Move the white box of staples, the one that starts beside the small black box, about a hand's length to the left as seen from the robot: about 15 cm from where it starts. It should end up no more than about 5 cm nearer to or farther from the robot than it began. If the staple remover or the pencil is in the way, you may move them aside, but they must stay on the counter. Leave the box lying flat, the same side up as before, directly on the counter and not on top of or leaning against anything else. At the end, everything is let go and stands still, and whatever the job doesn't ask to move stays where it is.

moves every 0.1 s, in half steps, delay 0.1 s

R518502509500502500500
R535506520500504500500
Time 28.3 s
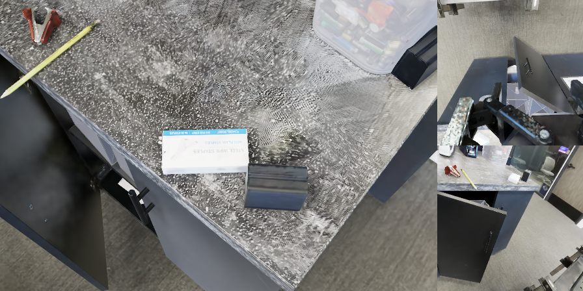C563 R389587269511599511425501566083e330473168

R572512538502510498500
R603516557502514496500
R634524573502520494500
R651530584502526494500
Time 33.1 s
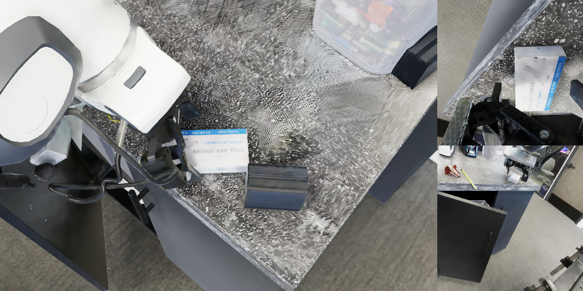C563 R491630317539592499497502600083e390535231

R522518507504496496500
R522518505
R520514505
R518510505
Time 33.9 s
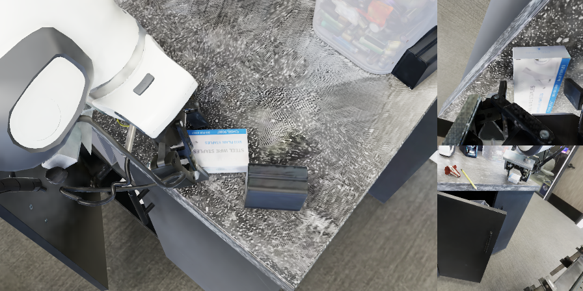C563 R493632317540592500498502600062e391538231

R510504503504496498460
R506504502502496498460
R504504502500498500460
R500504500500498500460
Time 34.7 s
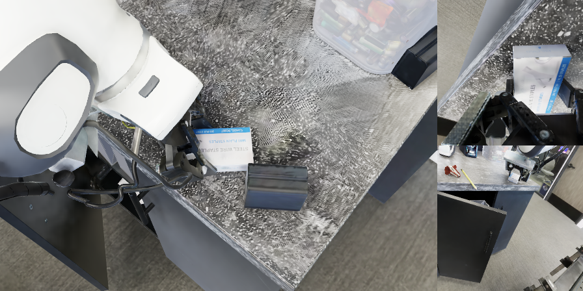C563 R494632318541591501496500600055e392539231

R496504500
R496504500
R496504500
R496504500
R496504500
R496504500
R496504500
R496504500
R490472505
R484438509
R461430526500496502490
R442424541
R430430542498496500490
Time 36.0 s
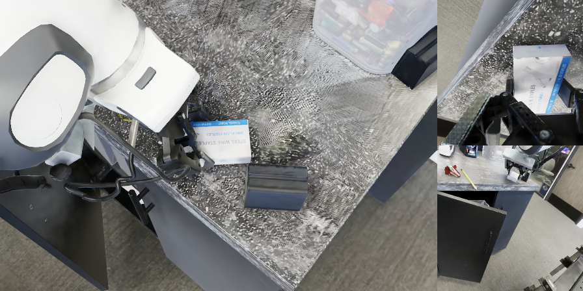C563 R492629322541591504494498600055e390538231

R416446542
R410460537494500502490
R415468528492502502490
R415470526492504502490
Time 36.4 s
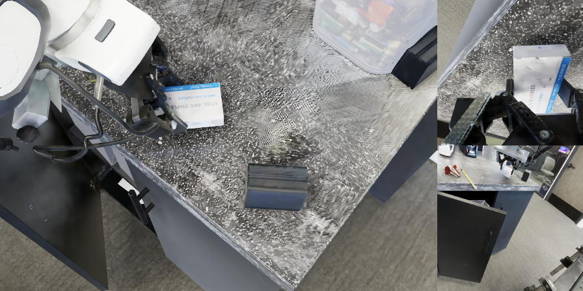C563 R481626332541591507489497599055e386535234

R417470526494504500490
R423470526494504500490
R425476522494504500490
R433482517494504500490
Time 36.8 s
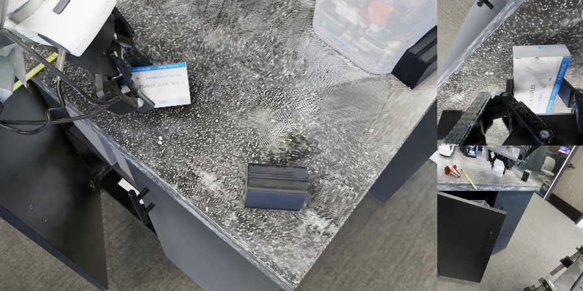C563 R470626340540591508487497599055e382535237

R446482509494506498490
R466494498494506498490
R481502487494508498490
R493508482494508498490
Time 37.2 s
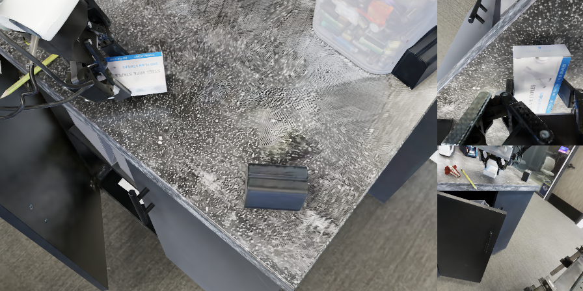C563 R464628344539592508486498599055e380536239

R499508482494508498490
R501504484496508496490
R503498488498508496490
R503496490498508496490
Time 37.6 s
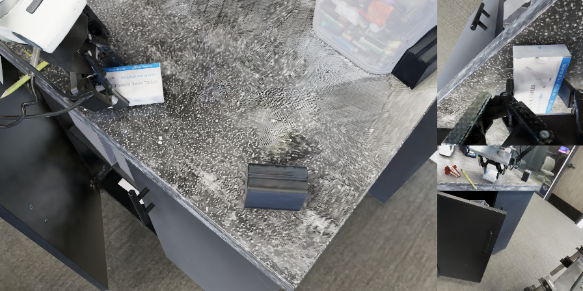C563 R463632342539592506486499599055e380537239

R504496492498506496490
R504500492498506496490
R504500494498506496490
R504498494498506496490
R504498494498506496490
R504498494498506496490
R504498494498506496490
R504498494498506496490
R504498494498506496490
R504498494
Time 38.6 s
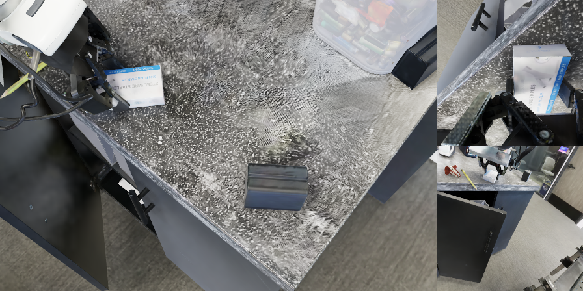C563 R464632342540592505488500599055e379537239

R502498494
R502498496
R502498496
R500498496
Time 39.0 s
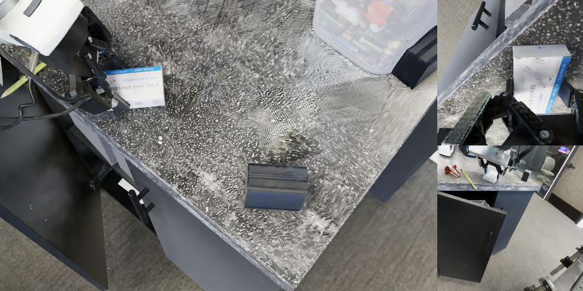C563 R464632342541591505489500599055e379538240

hold
hold
hold
hold
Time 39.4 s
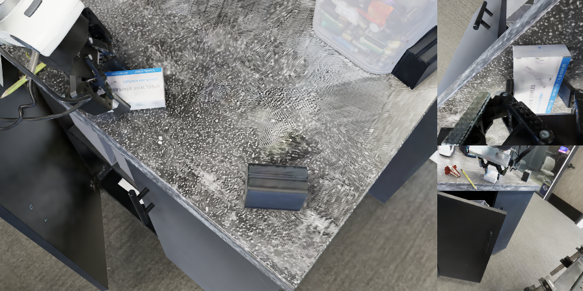C563 R464632341541591504489501599055e379538240

R498498500500500500514
R498496502500500500511
R492484500500500500511
R488470501
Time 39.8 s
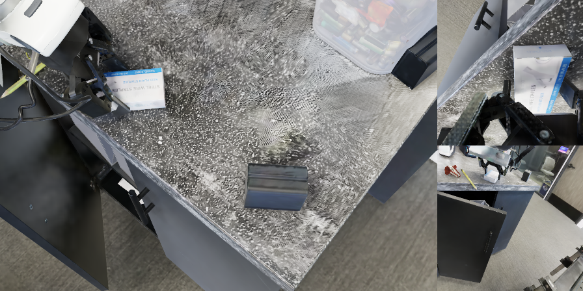C563 R464633341541591503489501599066e379537240

R474438499
R460406496
R447380489500500502517
R437368479500500502517
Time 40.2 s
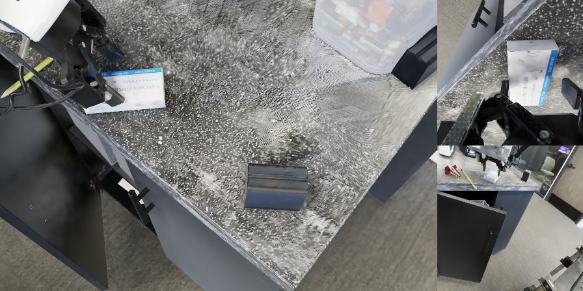C563 R462624344542591505489500599069e377533239

R439386473498500502514
R444410467498500504505
R458448466
R470476469
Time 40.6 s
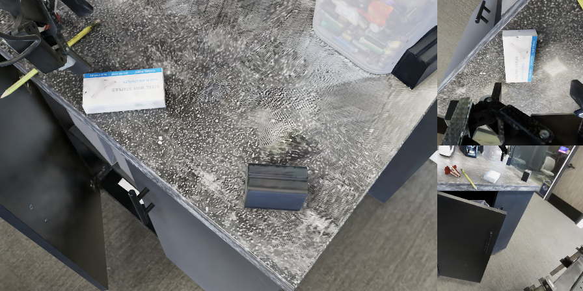C563 R456609343542591505489499599083e374522237

R479494473
R481500479
R483498483
R485492485
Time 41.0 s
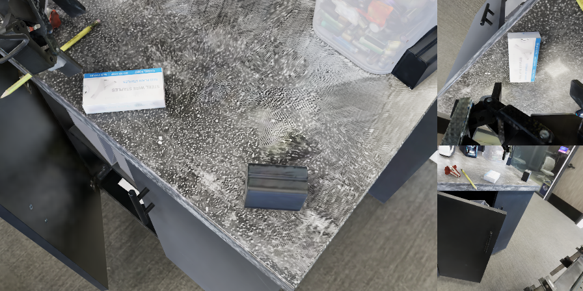C563 R455609342541591504490500599083e373519236

R485492487
R485498489
R488508493
R492514496
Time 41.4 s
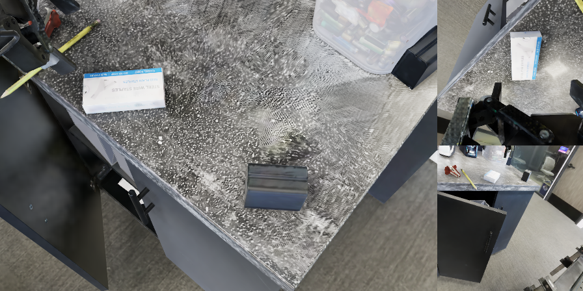C563 R454606340541591504489500599083e372517235

R498514500
R502510502
R504502504
R506498506
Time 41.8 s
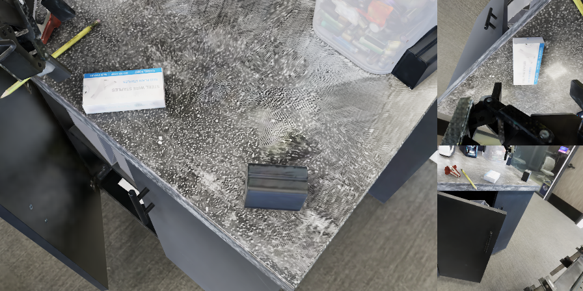C563 R452608339540592504489500599083e372516235

R506498506
R506498506
R506498506
R504498506
R504498506
R504500504
R502502504
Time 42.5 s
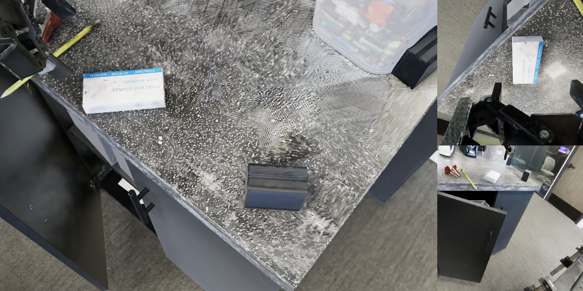C563 R453607340540591505489500599083e372516235

R502504502
R502506502
R500506502
R500504502
hold
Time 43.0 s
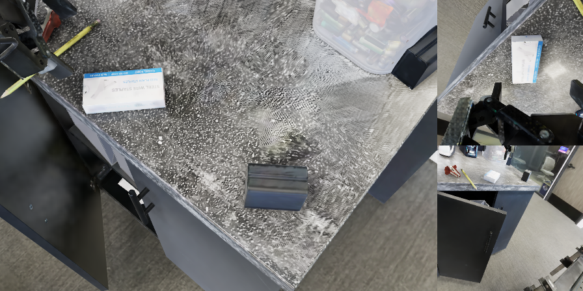C563 R453608340540591505489500599083e372516235

hold
hold
hold
hold
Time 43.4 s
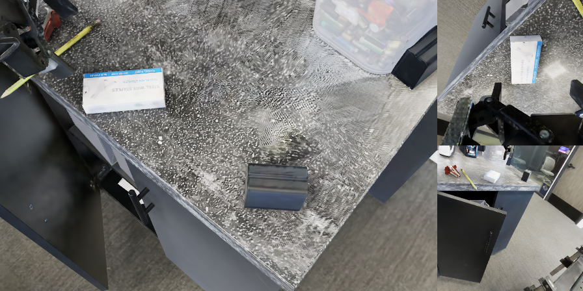C563 R453608340540591505489500599083e372517235

hold
hold
hold
hold
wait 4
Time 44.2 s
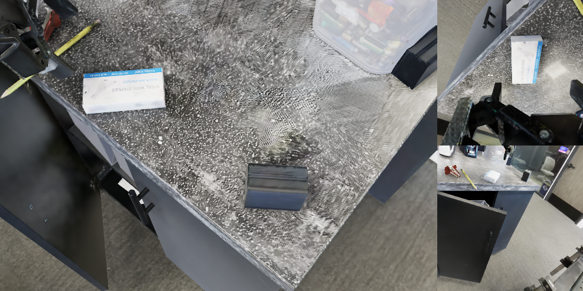C563 R453608340540591505489500599083e372517235

hold
hold
hold
hold
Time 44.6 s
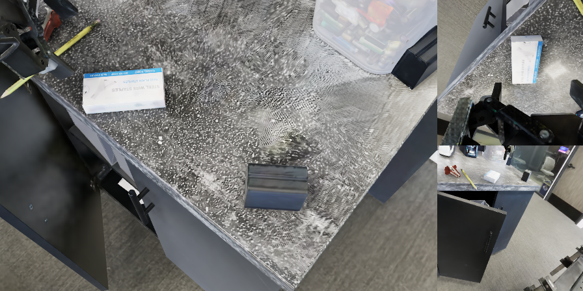C563 R453608340540591505489500599083e372517235

done
